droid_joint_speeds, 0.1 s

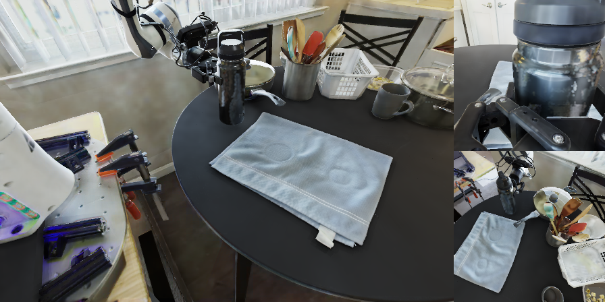R joints 31 54 14 -99 -73 80 -23, 525 150 187, 34 -93 -14, -94 -34 1, 85. Camera 210 -402 481, 33 65 -69, 87 -49 -4

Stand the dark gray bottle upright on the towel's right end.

[-0.10, -0.05, -0.09, -0.09, -0.04, 0.09, 0.05, 0.50]
